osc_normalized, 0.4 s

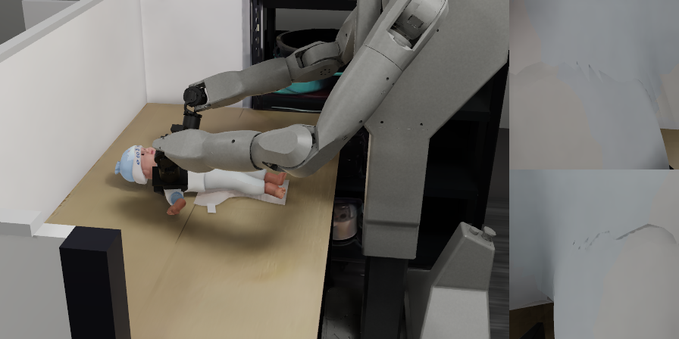R 669 -175 38, 10 49 -87, 98 -22 -1, 56. L 650 60 41, 8 -51 -86, -98 -21 3, 53. Base. Camera 135 1894 1010, 13 -89 -43, -99 -14 0

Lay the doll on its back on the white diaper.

[0.012, 0.014, -0.011, 0.006, -0.007, -0.005, -1.00, 0.017, 0.023, 0.014, -0.018, 0.009, 0.011, -1.00, 0.000, 0.000, 0.000]
